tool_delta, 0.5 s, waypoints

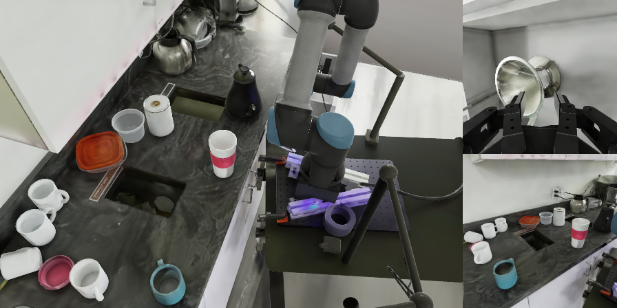R 358 1078 1324, 16 85 50, -27 53 -80, 38. Camera 1018, 0 78 63, 100 0 0

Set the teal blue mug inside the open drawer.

R499499493500500500501
